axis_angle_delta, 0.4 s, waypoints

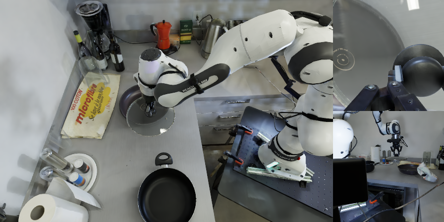R 629 139 204, 9 0 -100, -33 94 -3, 46. Camera 319 554 921, 27 -51 -82, -89 -47 0

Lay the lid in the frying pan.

position: 11.3 -11.0 -1.8; rotation: 0.08 0.06 -0.99 17.5; gripper: 0.6
